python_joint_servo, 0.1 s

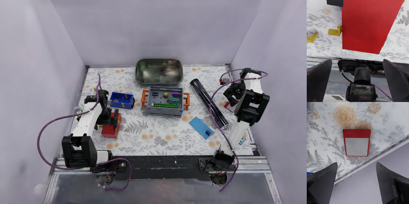R joints -23 123 105 -69 -9 -69, 378 -473 72, 10 12 -99, 72 -69 -1, 71. L joints 0 75 58 -70 -5 -1, 183 320 111, 6 9 -99, 3 -100 -9, 93. Camera -196 38 975, 54 1 -84, 0 -100 -1
right.servo_j([-0.399, 2.150, 1.834, -1.212, -0.155, -1.198])
right.gripper.move(0.071)
left.servo_j([0.000, 1.306, 1.015, -1.217, -0.089, -0.012])
left.gripper.move(0.093)

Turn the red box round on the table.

right.gripper.move(0.072)
left.servo_j([0.016, 1.240, 0.966, -1.145, 0.005, 0.102])
left.gripper.move(0.094)
